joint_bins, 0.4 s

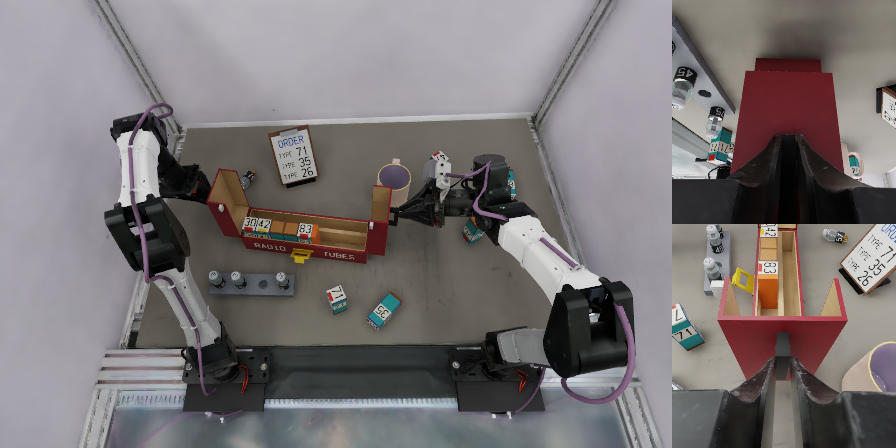R joints 10 75 50 -7 -65 -34, 294 -106 212, 18 96 -22, 98 -18 4, 12. L joints 18 120 117 -91 10 -65, 369 361 161, -3 -18 -98, 99 -12 -1, 12. Camera -157 10 965, 49 4 -87, 0 -100 -5

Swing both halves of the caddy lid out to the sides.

128 128 128 128 128 127 16 128 128 128 128 128 128 17
